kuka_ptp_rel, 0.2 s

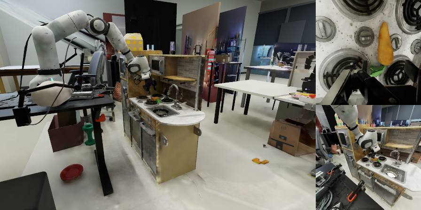R joints 6 62 -1 -88 30 169 50, 750 60 162, 34 14 -93, 89 28 37, 66. Camera 190 -1279 508, 40 86 -31, 91 -42 0

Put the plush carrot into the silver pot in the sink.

PTP_REL {A1 0.17, A2 1.04, A3 -0.17, A4 1.29, A5 -0.08, A6 -0.26, A7 0.28}
GRIP(67.0)
